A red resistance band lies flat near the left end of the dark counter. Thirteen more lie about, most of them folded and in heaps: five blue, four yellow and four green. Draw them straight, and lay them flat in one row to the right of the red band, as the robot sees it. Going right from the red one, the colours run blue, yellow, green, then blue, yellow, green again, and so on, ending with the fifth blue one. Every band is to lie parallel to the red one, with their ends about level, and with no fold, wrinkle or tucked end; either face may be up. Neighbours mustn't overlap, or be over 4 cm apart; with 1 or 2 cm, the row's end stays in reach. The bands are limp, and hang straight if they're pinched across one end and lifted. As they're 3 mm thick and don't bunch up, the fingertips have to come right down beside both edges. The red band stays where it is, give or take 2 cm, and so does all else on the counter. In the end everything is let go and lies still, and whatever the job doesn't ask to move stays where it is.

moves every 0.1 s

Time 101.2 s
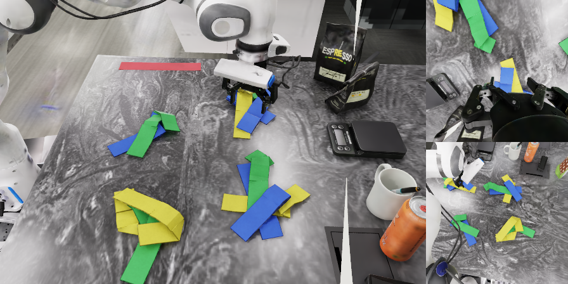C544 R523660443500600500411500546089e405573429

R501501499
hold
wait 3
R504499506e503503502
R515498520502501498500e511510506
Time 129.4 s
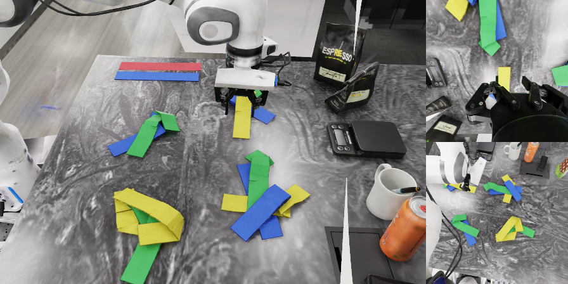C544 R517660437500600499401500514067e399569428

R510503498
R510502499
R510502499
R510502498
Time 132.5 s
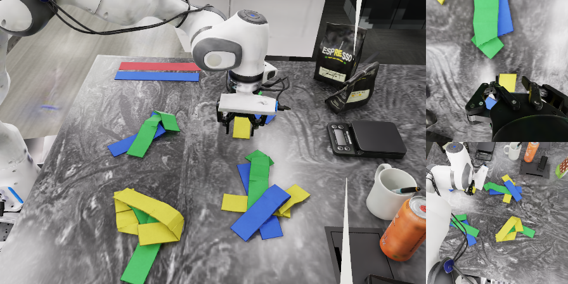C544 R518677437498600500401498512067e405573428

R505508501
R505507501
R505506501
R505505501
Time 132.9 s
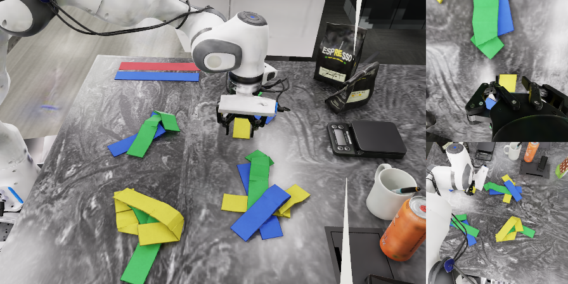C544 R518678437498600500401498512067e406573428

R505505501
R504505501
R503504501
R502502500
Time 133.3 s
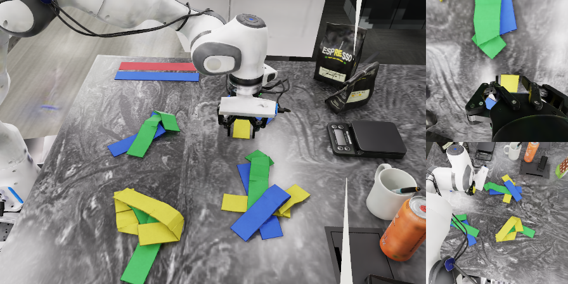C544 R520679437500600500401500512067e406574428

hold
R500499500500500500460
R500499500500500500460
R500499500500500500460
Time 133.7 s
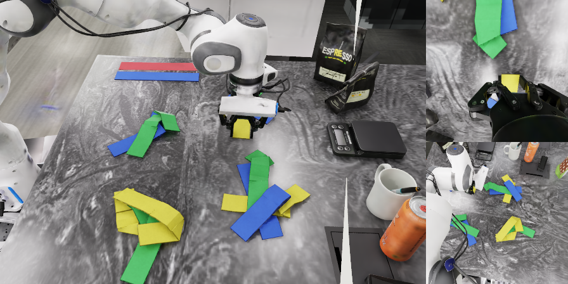C544 R520679437500600500401500512054e406574428

R499501500500500501460
R499501500500500501460
R499501500500500501460
R499501500500500501460
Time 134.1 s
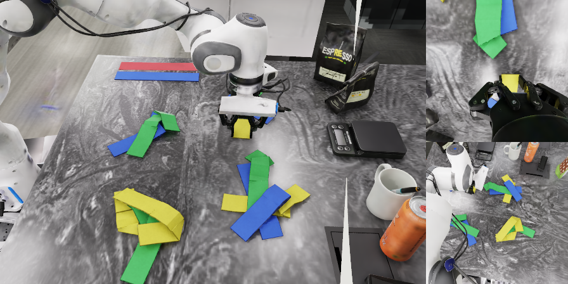C544 R520679437500600500401500512049e406574428

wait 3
R499497500
R499492500
R499481500
R500471500
R501454508
R501441516
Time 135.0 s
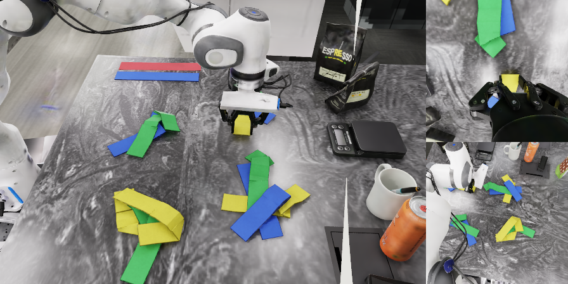C544 R520674437499600500401499512049e405573428

R501431524500507499490
R500426530499515499490
R500424533499520499490
R500425534499523499490
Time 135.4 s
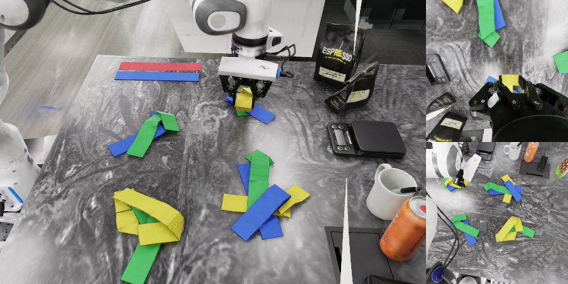C544 R520655447499600501403499524049e403571430

R502426533499524499490
R503427532499525499490
R504427531499525497490
R506428531499526494490
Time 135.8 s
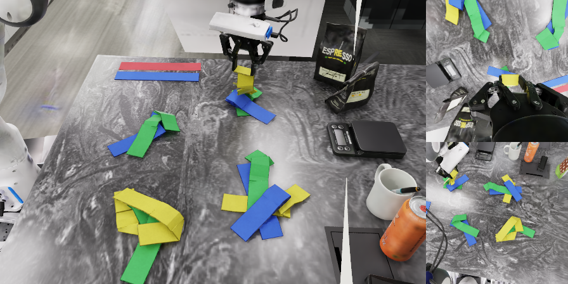C544 R520635458501600501411500546049e402571433

R505432532500526492490
R503435532500526492490
R497440533500526492490
R493443533500526491490
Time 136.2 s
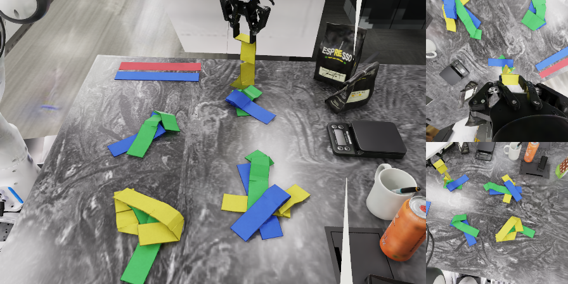C544 R520617470508600503425504566049e401571436

R487449532499526492490
R482453531499526493490
R480458526500526493490
R481462521500526493490
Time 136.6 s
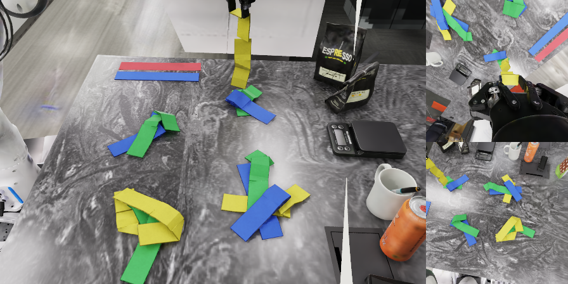C544 R516607483514599503443506582049e398570440

R484469512500526495490
R487474506501526496490
R492481498500519497490
R496486492499512497490
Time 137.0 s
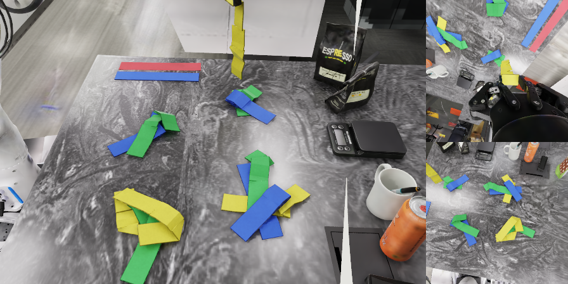C544 R513602489517599503460504592049e396569441

R498488489497507498490
R498489489497505498490
R498489490497504498490
R498489491497503498490
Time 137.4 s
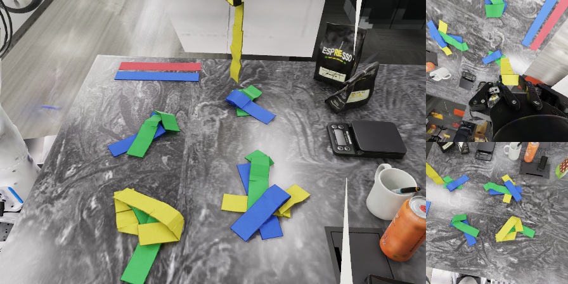C544 R513601487518598502465505593049e395568441

R497490493498502498490
R497493496
R498496498
hold
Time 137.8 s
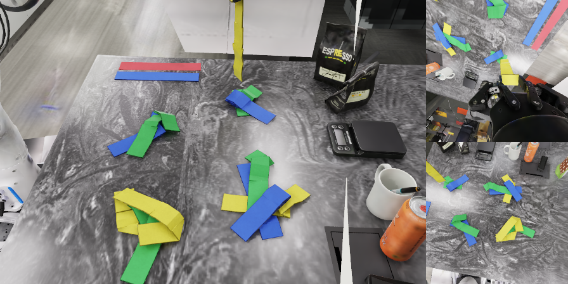C544 R512598486519598500466507594049e394568441

R500502499
R500503500
R500503500
R500503500
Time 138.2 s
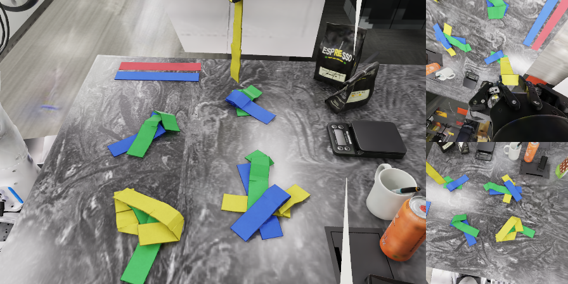C544 R512599486519598500466507594049e394568441

R500502500
hold
hold
hold
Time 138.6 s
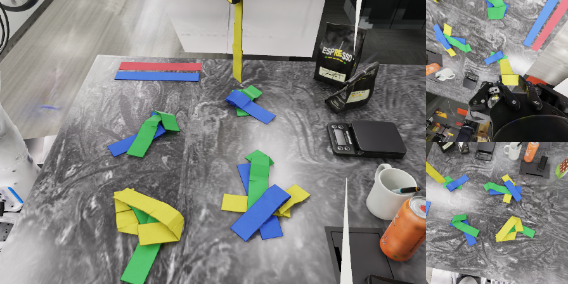C544 R512599486519598500466507594049e394568441

hold
hold
hold
hold
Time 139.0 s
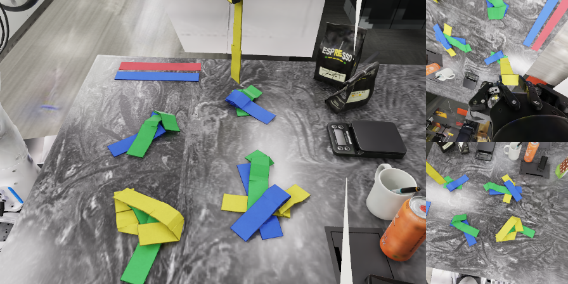C544 R512599486519598500466507594049e394568441

hold
hold
hold
hold
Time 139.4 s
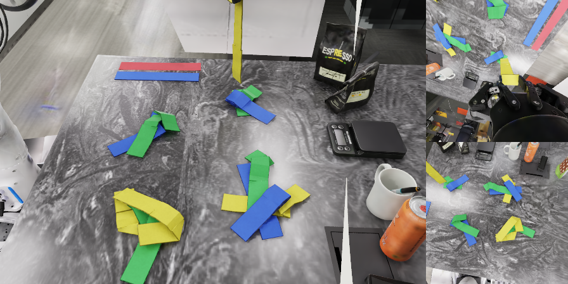C544 R512599486519598500466507594049e394567441

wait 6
R498501504501507501490
R496503507502514502490
R492511513503520504490
R488519517504523506490
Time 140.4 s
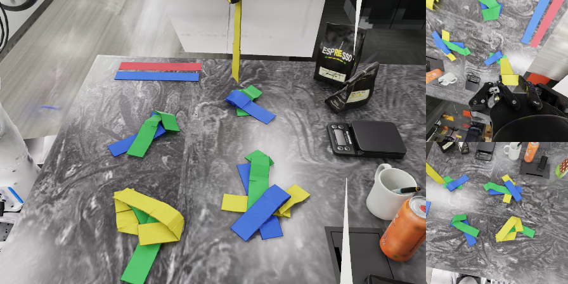C544 R511600487519598500478504597049e394568442

R485524517503521508490
R484526515502519510490
R484525513502516511490
R485524512502515511490
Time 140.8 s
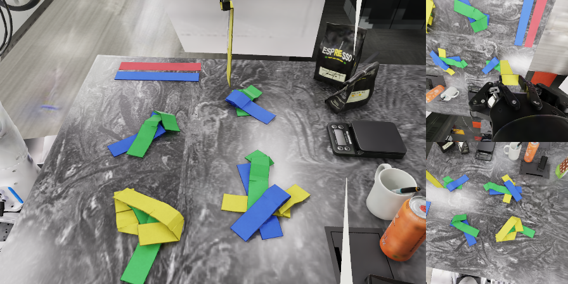C544 R507607491511599500494501600049e394568443

R479528510501511510490
R472532509500507510490
R471529507500505509490
R462521505500503507490
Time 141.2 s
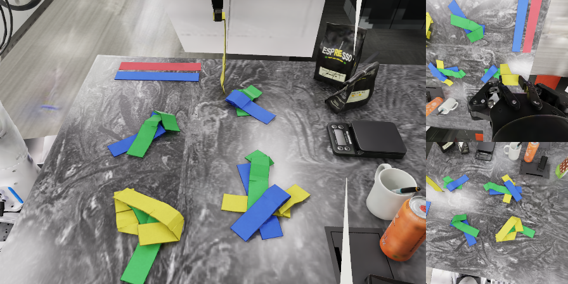C544 R502615493504600499500501600049e394568443

R455512503501503504490
R458507502501503503490
R452502502502503502490
R449500501502502501490
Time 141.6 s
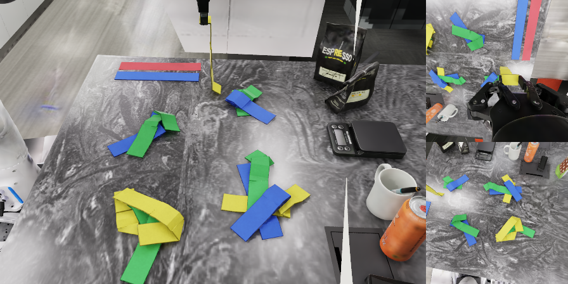C544 R491618494500600498500502600049e385563440

R450500501
R448505501
R447510500
R453513500
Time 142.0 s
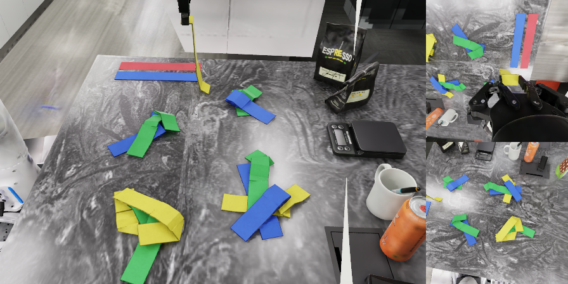C544 R477619494500600499500501600049e374558435

R456521500
R459527500
R459532500
R460534500
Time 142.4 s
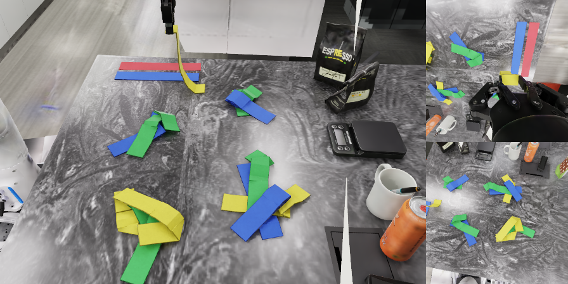C544 R466627494500600499500501600049e365556431

R460535501
R461535501501503500490
R462534501501503500490
R462534501502503500490
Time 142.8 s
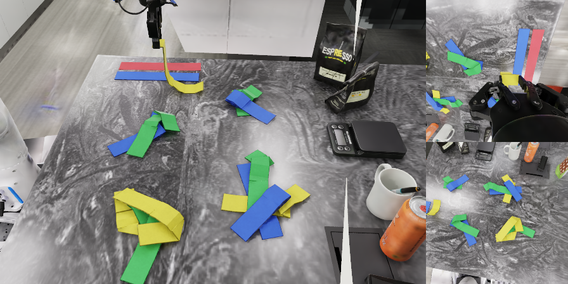C544 R456638494500600498500502600049e358555427

R463533502502503500490
R463533502502503500490
R463533503502503500490
R464532503502503500490
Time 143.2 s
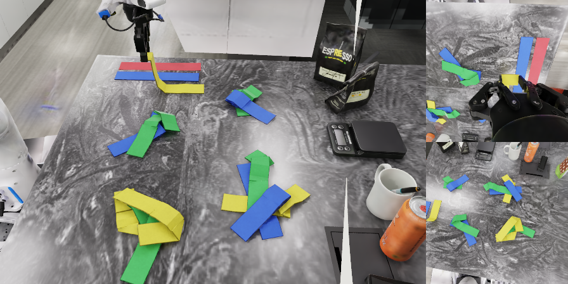C544 R445650494500600499500501600049e353555424

R464532503
R464532504
R465532504
R465532504
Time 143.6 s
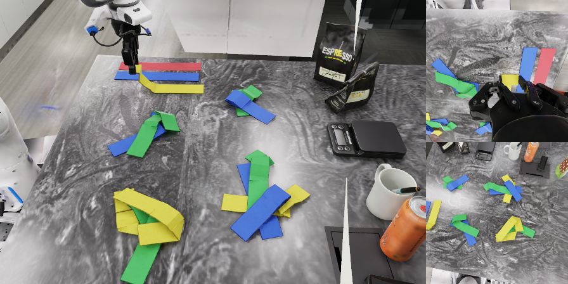C544 R436659494500600499500501600049e349555422

R466532504
R467532505
R467532505
R468533505
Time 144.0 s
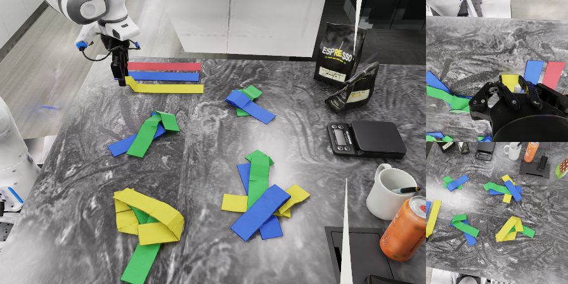C544 R426671493500600499500501600049e346555421

R477522505
R482513506
R486506507
R490500508
